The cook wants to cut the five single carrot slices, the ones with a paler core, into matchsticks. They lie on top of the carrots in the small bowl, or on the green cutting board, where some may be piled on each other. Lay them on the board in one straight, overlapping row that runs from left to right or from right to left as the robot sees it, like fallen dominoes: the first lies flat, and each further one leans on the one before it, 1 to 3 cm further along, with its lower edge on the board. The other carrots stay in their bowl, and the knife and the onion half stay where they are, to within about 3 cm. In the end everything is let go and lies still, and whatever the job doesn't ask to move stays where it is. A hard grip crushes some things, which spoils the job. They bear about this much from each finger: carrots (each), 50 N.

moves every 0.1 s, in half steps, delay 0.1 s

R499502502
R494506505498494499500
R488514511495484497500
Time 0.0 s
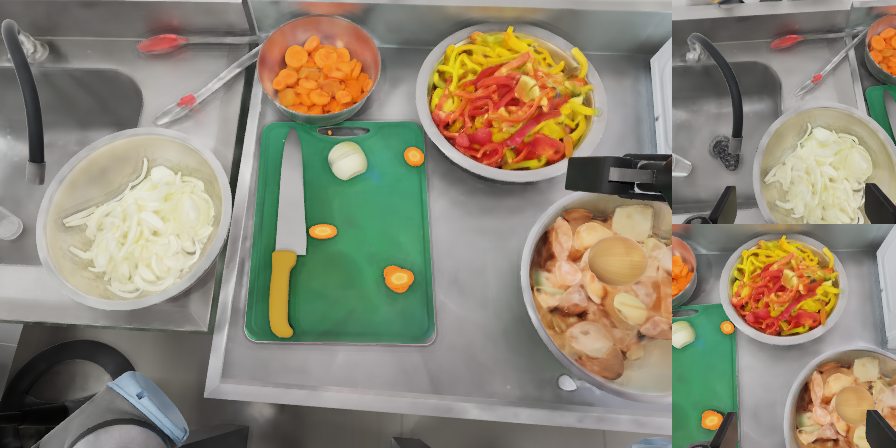C570 R564603299506589544599498490088 L394600311505588548599500490088

R479524517492474494500
R469534525488464492500
R461544529486454493500
R452552535484444491500
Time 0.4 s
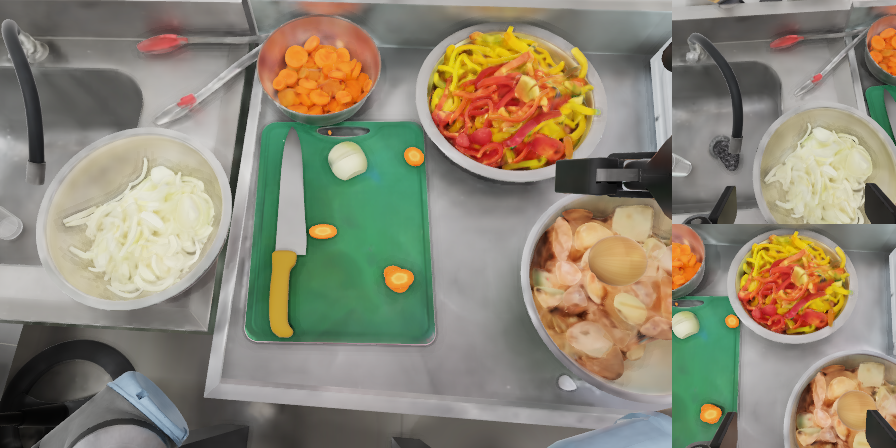C570 R561606301504591542600495501088 L394600311505588548599500490088

R447560539482434490500
R440568541482428490500
R436574543481420492500
R433578544481416492500
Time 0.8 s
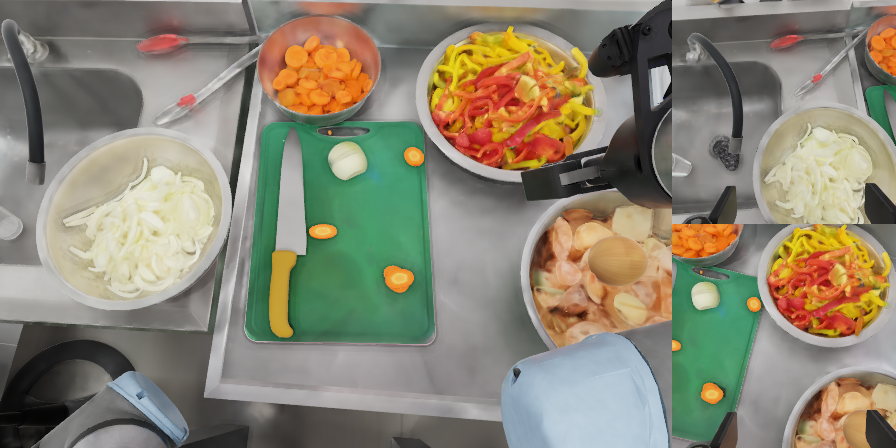C570 R555613306497594535595492529088 L394600311505588548599500490088

R431582544482412495500
R429584543485410497500
R428584541486410500500
R430584539489410502500
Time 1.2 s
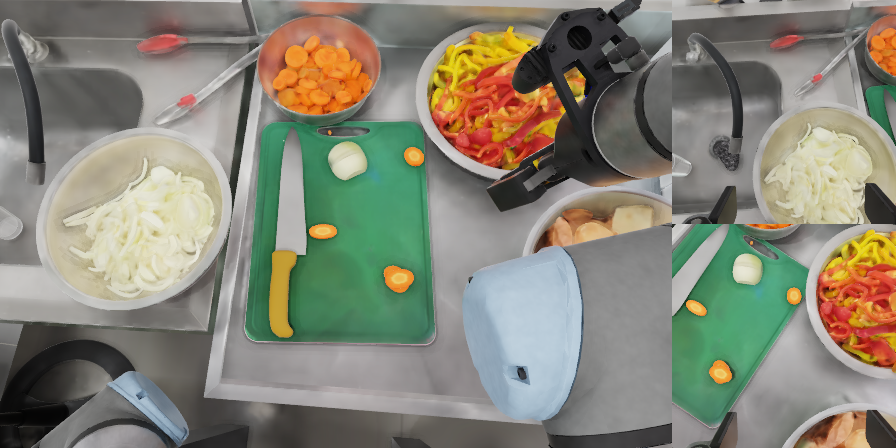C570 R546623311488596525578494562088 L394600311505588548599500490088

R432584536492412504500
R436582533494414505500
R439578529494420508500
R444574525496424509500
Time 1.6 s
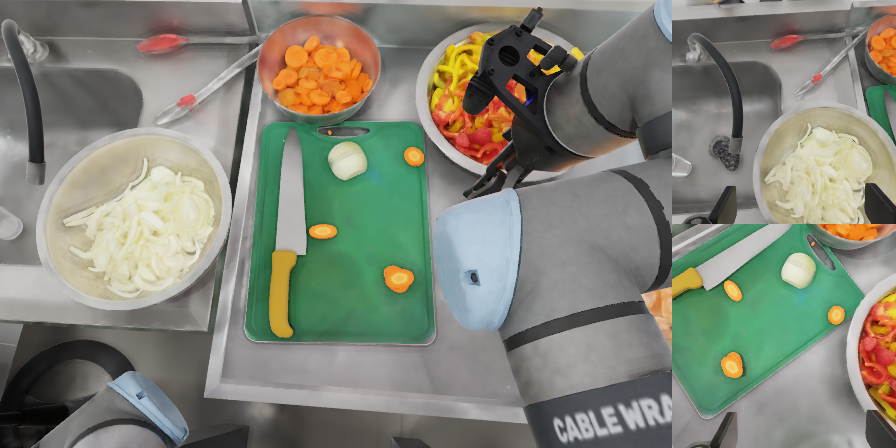C570 R538633315479597515551497586088 L394600311505588548599500490088

R449568521498432511500
R456560518499440509500
R463550516500450510500
R470540511500460507500
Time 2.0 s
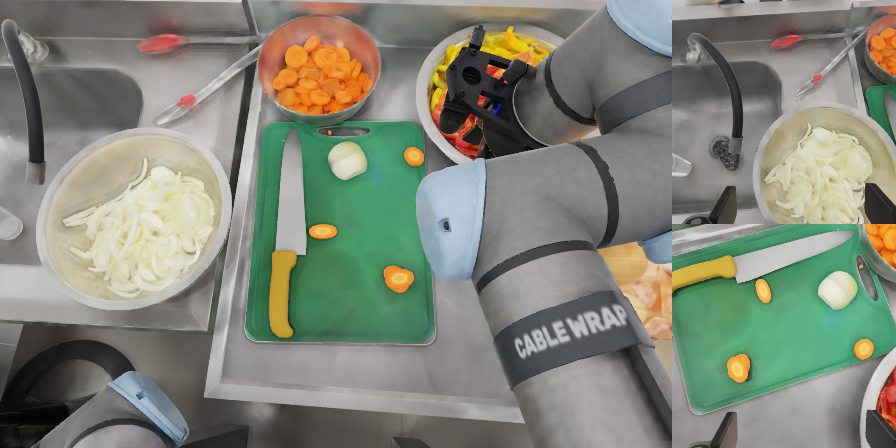C570 R532641318473596508526500597088 L394600311505588548599500490088

R478530507501470506500
R487520505499482504500
R493512503501490503500
R496506502
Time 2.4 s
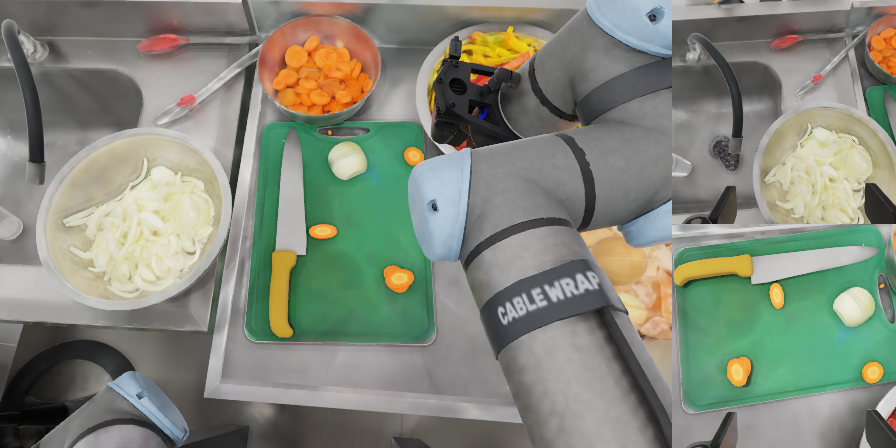C570 R530644319470595504514500599088 L394600311505588548599500490088

hold
hold
hold
hold
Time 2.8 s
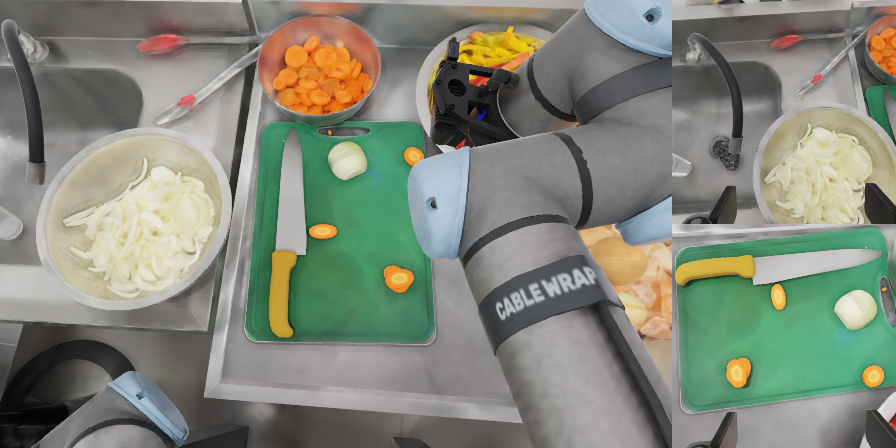C570 R530645319469595504513500599088 L394600311505588548599500490088

R499502497
R498506496498504499500
R495514494495510497500
R491522489491518496500
R486530485487528494500
R482540480486536493500
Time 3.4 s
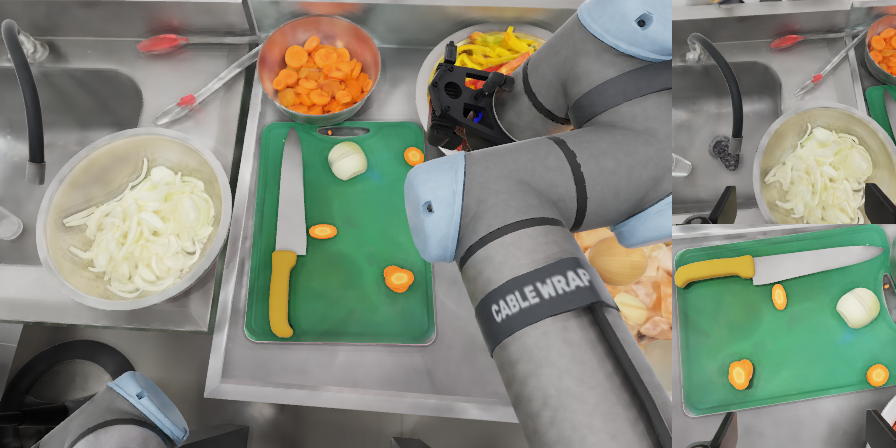C570 R529647318470595503518502598088 L394600311505588548599500490088

R480548476485542490500
R478554472482550488500
R475558469483554486500
R476564464481560485500
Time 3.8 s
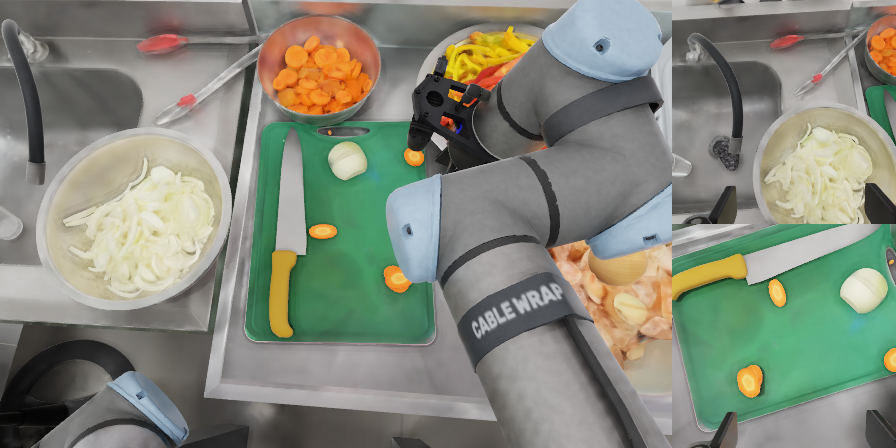C570 R526653315474597501536508593088 L394600311505588548599500490088

R476566461482564483500
R477570460482568483500
R478570458484570481500
R481570458486572481500
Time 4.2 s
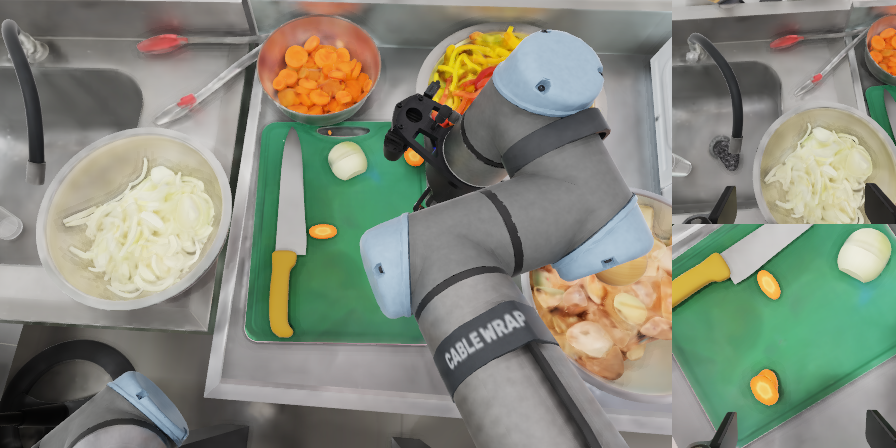C570 R523661310481598499560512579088 L394600311505588548599500490088

R482570456488572482500
R485568455491572482500
R488564458492570480500
R489562459494568481500
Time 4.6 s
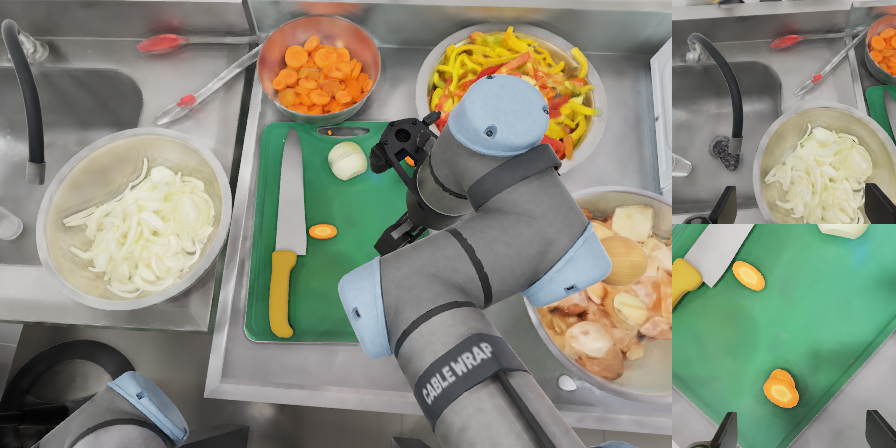C570 R521670305488599499581511557088 L394600311505588548599500490088

R493556461495564482500
R495552465499560484500
R495546468500554486500
R498540472502548487500
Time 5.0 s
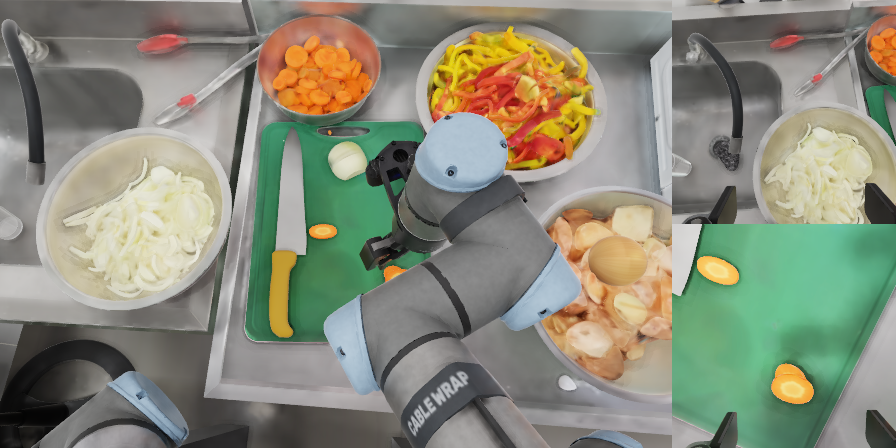C570 R520677300495600499594505534088 L394600311505588548599500490088

R499532477502540489500
R500526483501532491500
R501518488502524494500
R500510493501514496500
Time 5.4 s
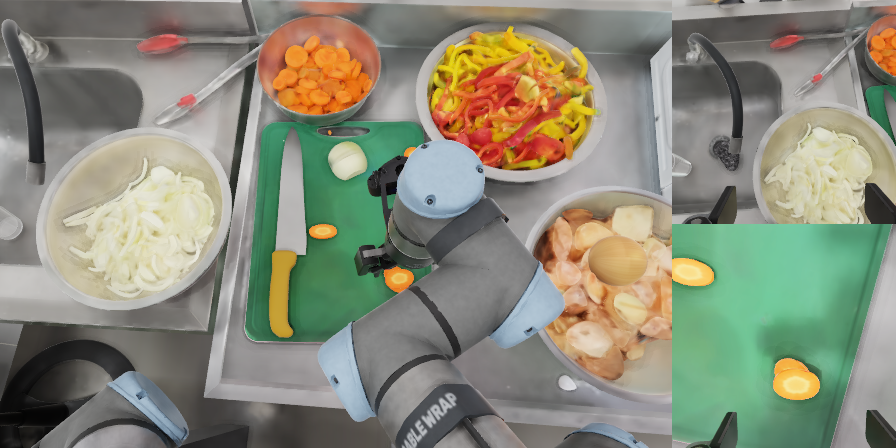C570 R519681297499600499598501518088 L394600311505588548599500490088

R501506496501508498500
hold
hold
hold
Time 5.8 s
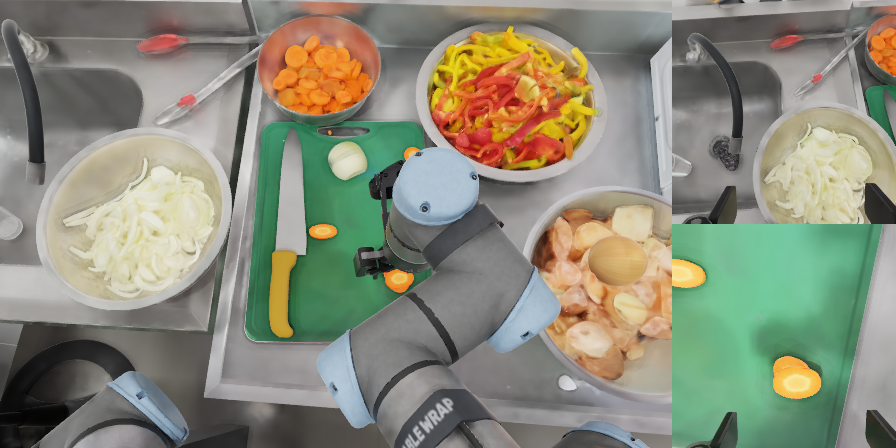C570 R519682296499600499599501515088 L394600311505588548599500490088

hold
hold
hold
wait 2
R500512500500500500469
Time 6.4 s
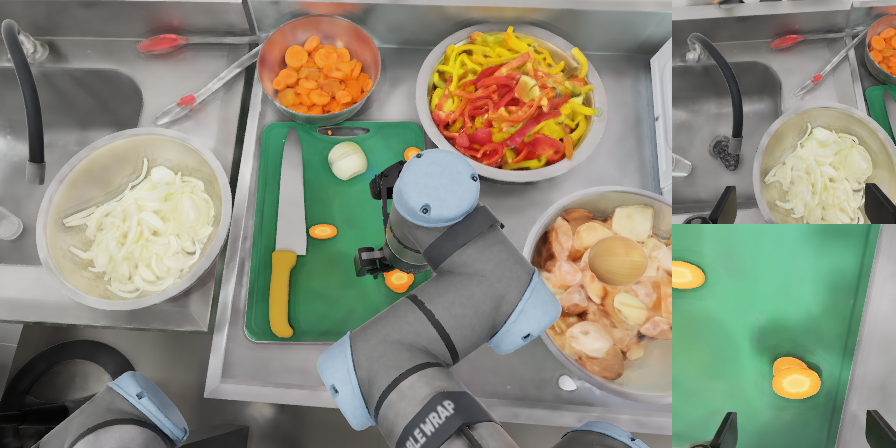C570 R520682297500600500599500515088 L394600311505588548599500490088

R500524500500500500469
R500536500500500500469
R501540498
R501544498498500499479
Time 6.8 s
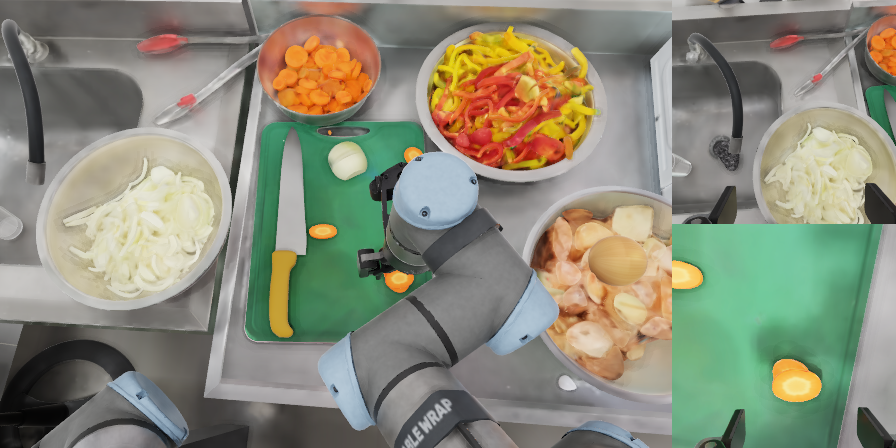C570 R519684297499600500599500515064 L394600311505588548599500490088

R501546498498500499493
R501550498
R501548498
R500546500
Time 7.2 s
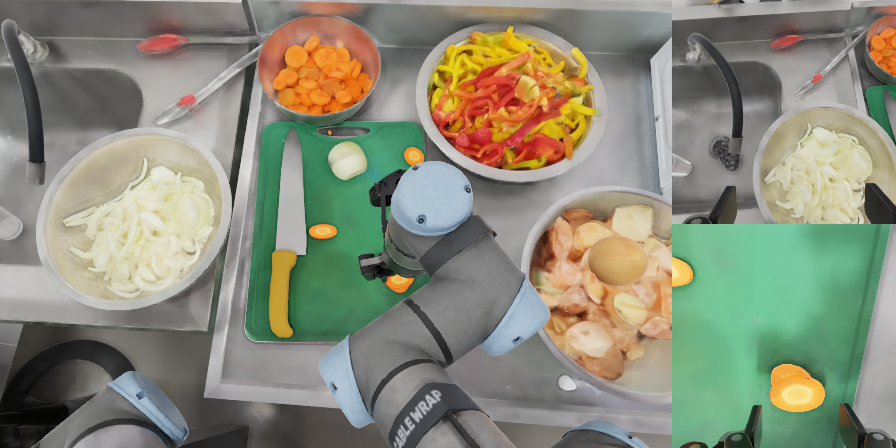C570 R520690297500600500599500515057 L394600311505588548599500490088

R500544500
R500538500
R501534498
R501532498
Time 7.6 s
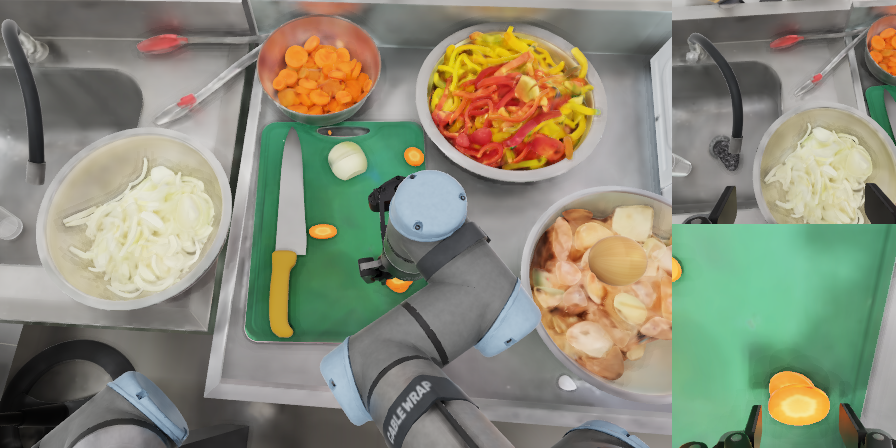C570 R520694297500600500599500515057 L394600311505588548599500490088

R501528498
R501524498
R500518500
R500514500
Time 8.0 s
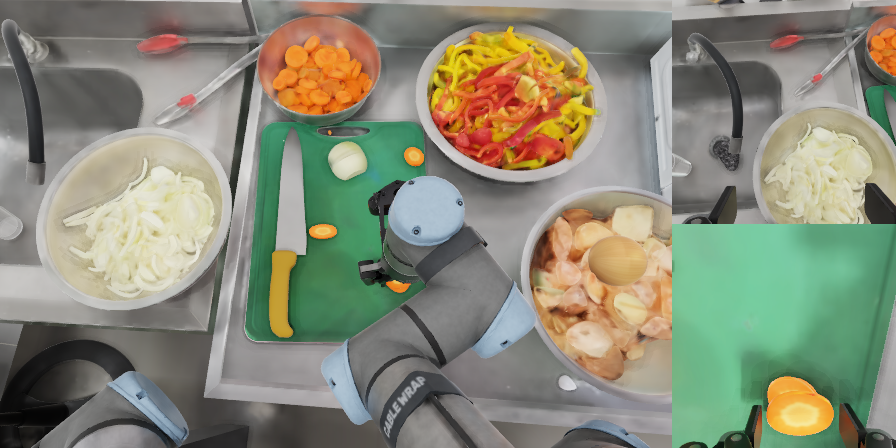C570 R520697297500600500599500515057 L394600311505588548599500490088

R500508500
R501506498
R501504498500500500465
R501504498500500500465
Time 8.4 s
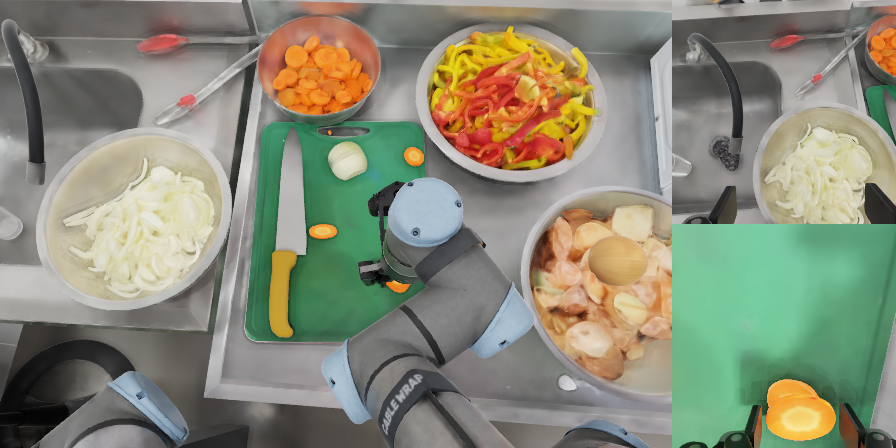C570 R520698297500600500599500515057 L394600311505588548599500490088

R501502498500500500465
hold
R500500500500500500474
R500500500500500500475
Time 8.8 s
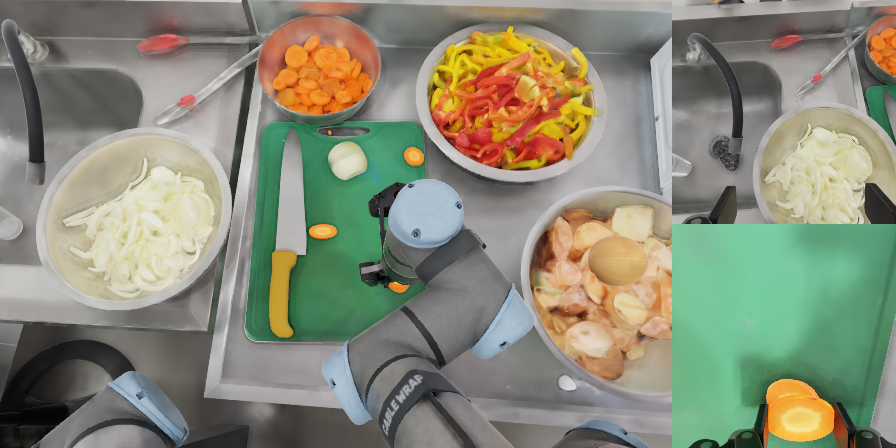C570 R520699296500600500599500515047 L394600311505588548599500490088

R500500500500500500475
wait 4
R500494500
R500488500
R500476500
R499464502
R499456502
R499452502
